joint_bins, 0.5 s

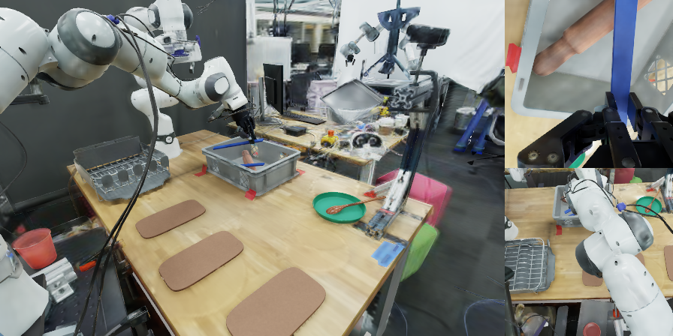R joints 43 58 -29 -68 12 138 83, 781 290 206, 36 -12 -93, 84 48 26, 18. Camera 219 -526 546, 51 75 -43, 81 -58 -5

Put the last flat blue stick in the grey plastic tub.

122 155 130 147 131 136 135 1
